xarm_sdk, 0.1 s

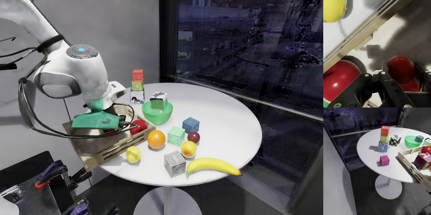R 400 35 59, 20 22 -95, -71 71 1, 41. Camera 178 -490 459, 60 64 -48, 72 -69 -1
arm.set_servo_cartesian([400.5, 35.3, 58.6, 179.2, 17.5, -135.1])
arm.set_gripper_position(397)

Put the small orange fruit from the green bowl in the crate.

arm.set_servo_cartesian([411.7, 35.8, 41.3, 179.8, 17.0, -134.8])
arm.set_gripper_position(5)
